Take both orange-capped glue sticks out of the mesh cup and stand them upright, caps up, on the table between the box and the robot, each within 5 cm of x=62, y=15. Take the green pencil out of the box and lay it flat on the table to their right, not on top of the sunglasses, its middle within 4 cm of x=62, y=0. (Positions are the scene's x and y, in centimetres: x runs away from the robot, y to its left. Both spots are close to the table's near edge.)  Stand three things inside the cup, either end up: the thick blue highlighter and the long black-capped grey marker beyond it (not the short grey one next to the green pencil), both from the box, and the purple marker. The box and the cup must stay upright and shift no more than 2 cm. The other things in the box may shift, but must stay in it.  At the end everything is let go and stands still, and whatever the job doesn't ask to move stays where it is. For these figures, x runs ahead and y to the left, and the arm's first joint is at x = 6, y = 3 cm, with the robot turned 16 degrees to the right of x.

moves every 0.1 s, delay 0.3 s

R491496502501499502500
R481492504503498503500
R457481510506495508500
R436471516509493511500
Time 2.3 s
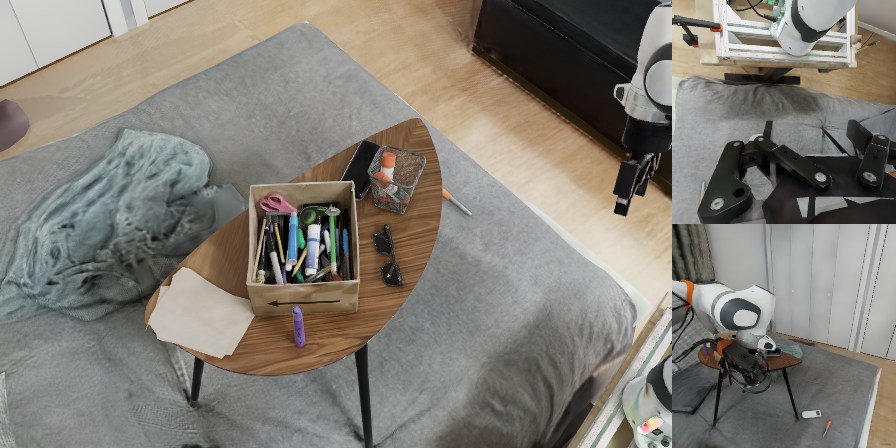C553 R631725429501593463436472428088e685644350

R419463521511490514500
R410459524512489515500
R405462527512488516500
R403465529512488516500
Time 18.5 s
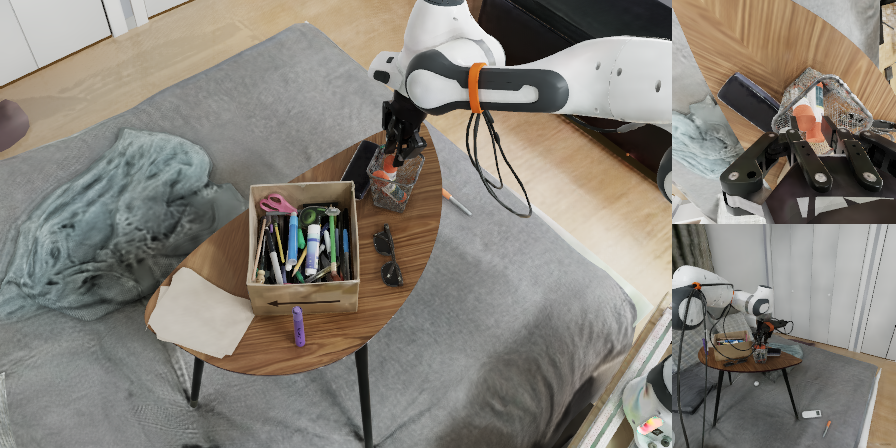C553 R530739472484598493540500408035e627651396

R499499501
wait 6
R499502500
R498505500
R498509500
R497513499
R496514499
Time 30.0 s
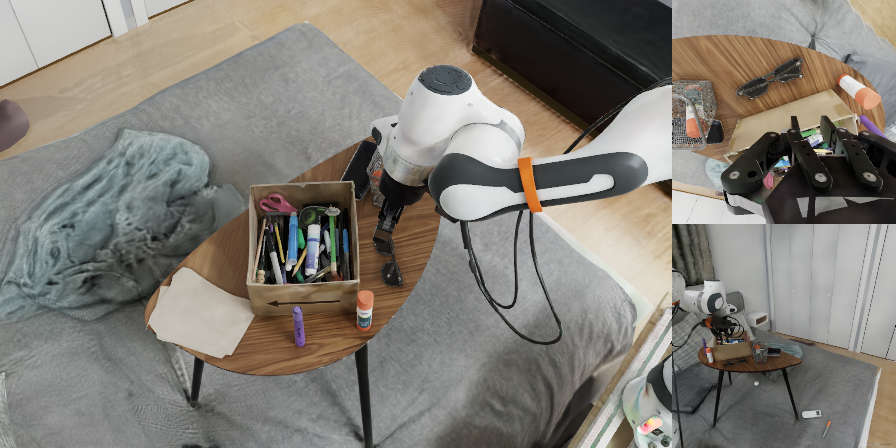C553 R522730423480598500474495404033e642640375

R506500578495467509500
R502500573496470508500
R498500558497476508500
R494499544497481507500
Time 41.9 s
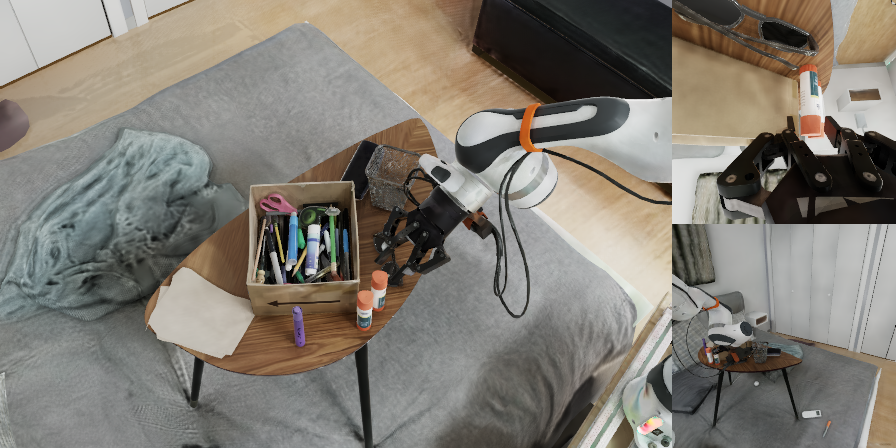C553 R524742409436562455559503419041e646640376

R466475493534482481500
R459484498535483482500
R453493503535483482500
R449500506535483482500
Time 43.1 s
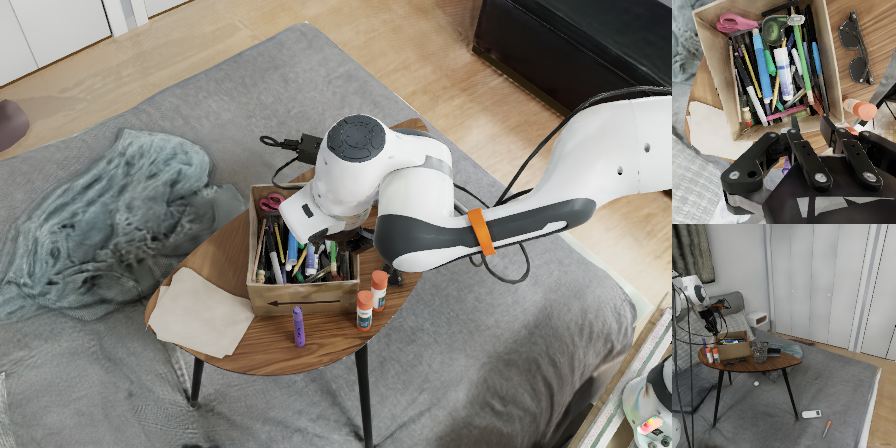C553 R496726407490596525598514485033e622648377

R476503512517496493500
R483498511513497495500
R489493509509498497500
R494491508507499498500
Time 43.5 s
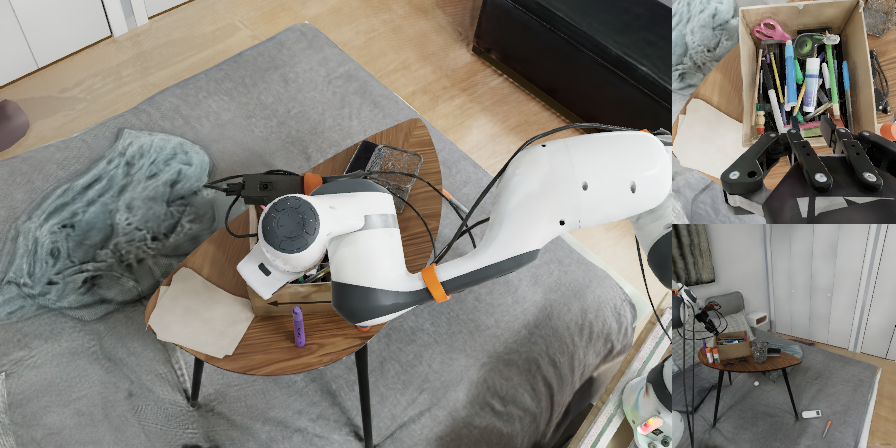C553 R485731407497587549600503501033e607658375

R497490506505500499500
R498490505505501499500
R499491505505501499500
R499492504504501499500
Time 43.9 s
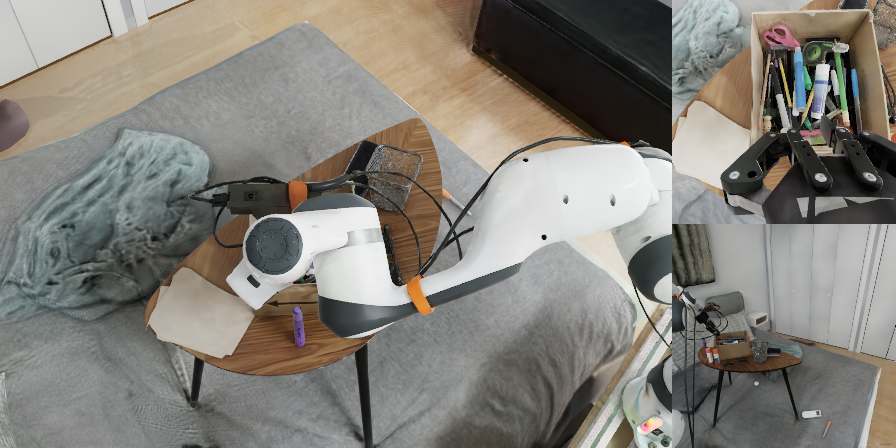C553 R482733409498584554600500504033e602662374

R499495502503500500500
R499497501
R500499502
hold
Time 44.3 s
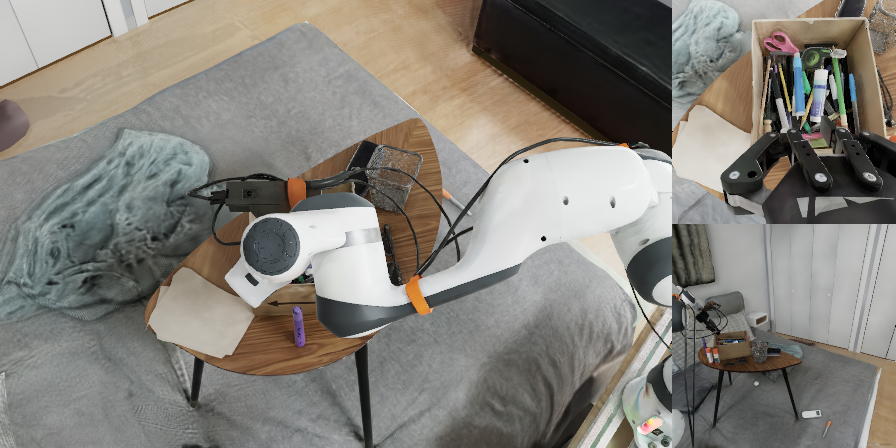C553 R482731410498583556600500503033e602663373

hold
hold
hold
hold
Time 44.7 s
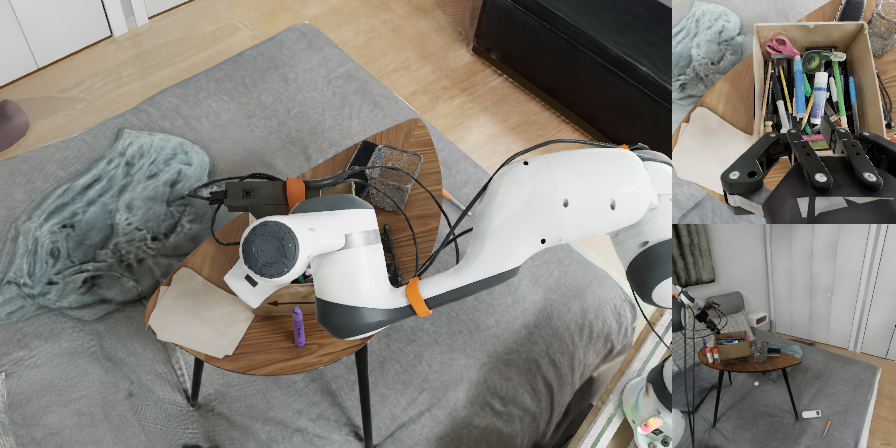C553 R481730410498582557600500504033e602663373

R500507504
R500514510
R500524517
R499531522
R498536524
R498537524
R499531519
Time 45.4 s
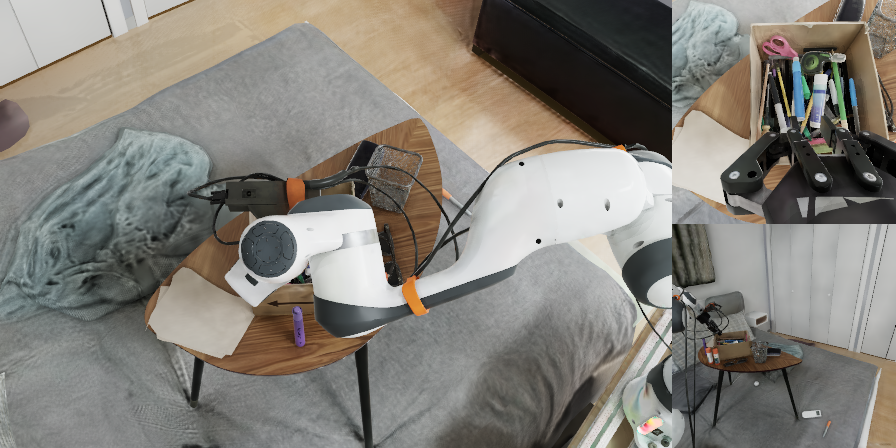C553 R482733413500582557600498503033e601664374

R499524514
R500518508
R500514506
R500509503
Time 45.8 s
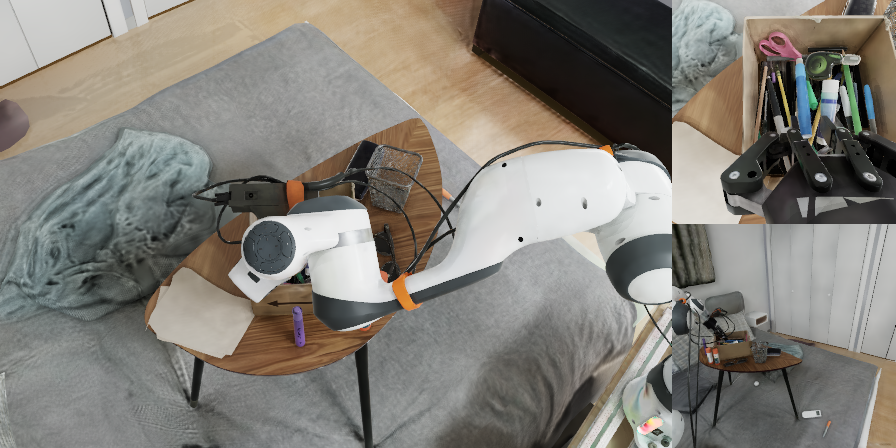C553 R481743420501582557600497503033e599667377

R500506501
R500505500
R500504499
R500504499
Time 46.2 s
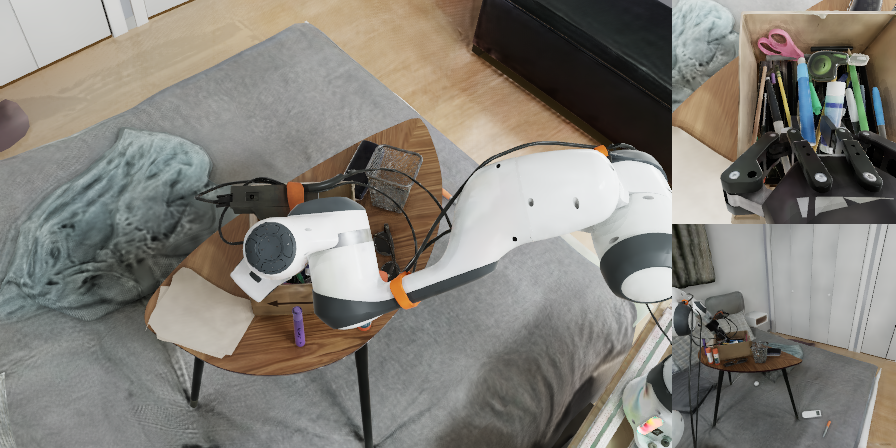C553 R481746422501582557600497503033e598668378

R501503500
R503501500
R504500499
R504500498
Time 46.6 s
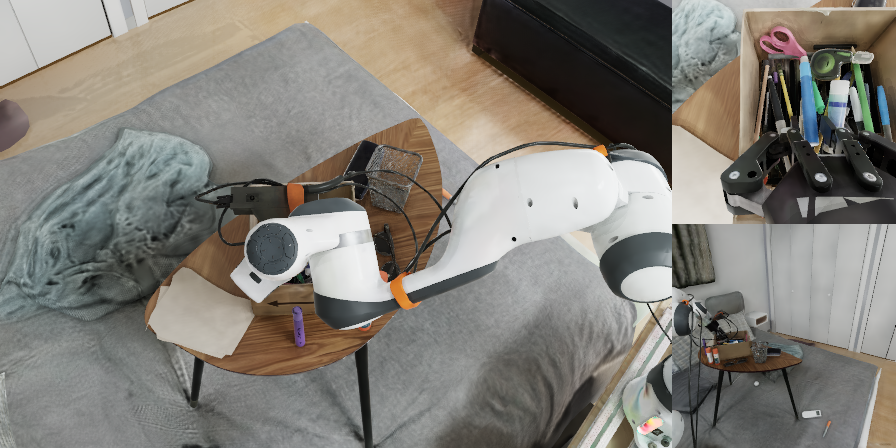C553 R480747422499582557600499504033e598668378

R504500498
R504500498
R504500499
R504500499
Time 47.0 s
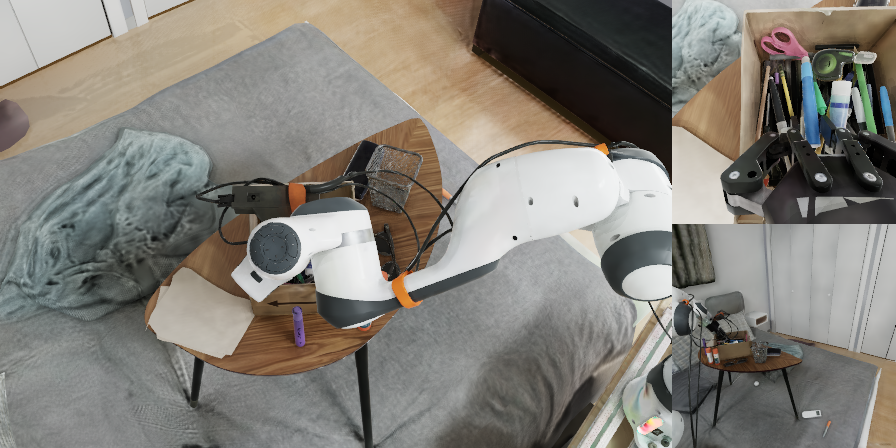C553 R480748423498582557600500504033e599667378

R504500499
R502500499
hold
hold
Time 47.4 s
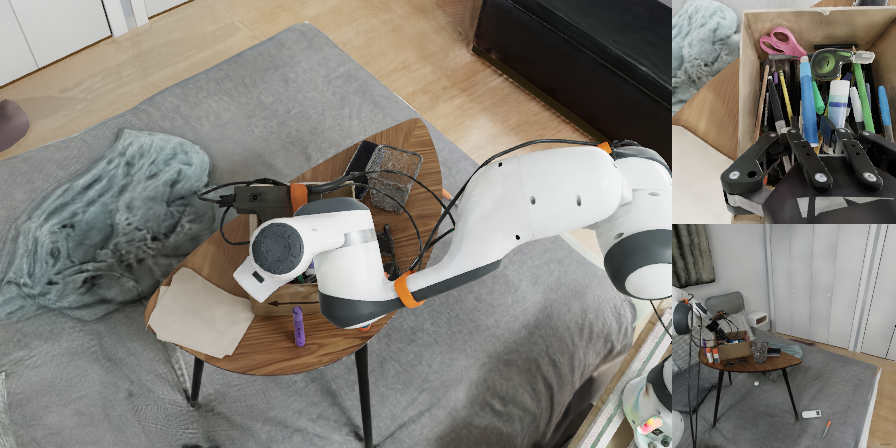C553 R481748422497582557600500504033e599666378

hold
R499501500500501499467
R499501500500501499467
R499501500500501499470
